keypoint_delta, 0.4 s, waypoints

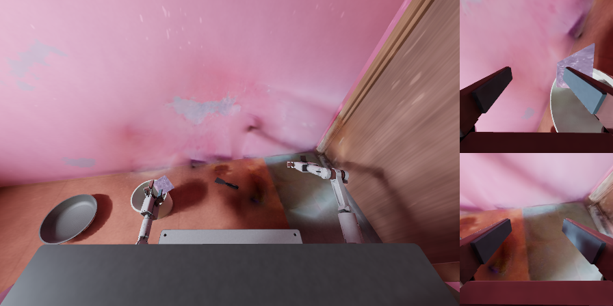R 399 789 579, -1 71 70, 100 1 1, 78. L -414 787 424, -17 20 97, 24 96 -15, 78. Base. Camera 1085, 0 77 64, 100 1 0

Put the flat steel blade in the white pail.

R500500500500500500500500500 L533554451513514490560512510 B500500500
